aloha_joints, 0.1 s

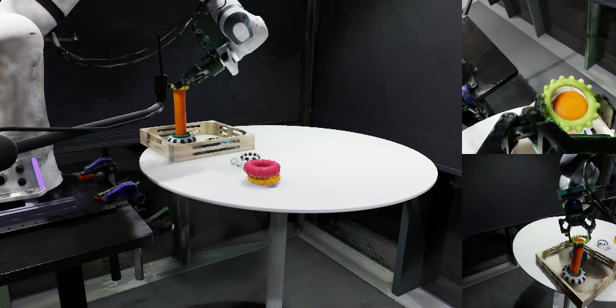R joints 7 45 6 -76 30 76 53, 507 258 204, -71 41 -56, 60 78 -19, 66. Camera -48 -1037 359, 49 83 -27, 86 -50 0
[0.123, 0.781, 0.099, -1.334, 0.531, 1.324, 0.917, 0.76]

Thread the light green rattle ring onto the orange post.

[0.122, 0.744, 0.097, -1.401, 0.529, 1.385, 0.869, 0.29]
